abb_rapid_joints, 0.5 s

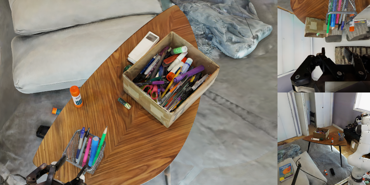R joints -49 29 -1 -81 65 79 -116, 583 -296 217, 47 81 -36, -87 49 -3, 51. Camera 726 -559 1106, 3 45 -89, 100 -6 0
MoveAbsJ [-48.6,28.7,-1.4,-81.2,64.9,79.2,-115.7], vmax, fine, tool0;
g_MoveTo 50.5;

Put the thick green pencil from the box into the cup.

MoveAbsJ [-49.1,30.0,-1.3,-78.9,64.7,76.9,-113.3], vmax, fine, tool0;
g_MoveTo 50.4;
